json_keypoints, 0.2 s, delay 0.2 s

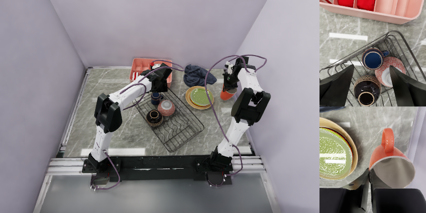R 452 -438 117, 41 1 -91, 1 -100 -1, 5. L 415 16 156, 62 6 -79, 10 -100 0, 79. Camera -126 10 857, 51 -2 -86, -1 -100 2
{"right": {"points": [403.4, -439.5, 226.7, 452.2, -425.9, 117.2, 452.4, -451.0, 117.1]}, "left": {"points": [340.7, 8.9, 250.6, 419.3, -32.9, 156.1, 409.9, 65.7, 156.6]}}

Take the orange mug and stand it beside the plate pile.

{"right": {"points": [406.0, -439.3, 207.8, 453.9, -427.8, 97.9, 454.1, -447.8, 97.7]}, "left": {"points": [340.9, 6.5, 213.5, 419.4, -35.4, 119.0, 409.8, 63.2, 119.3]}}
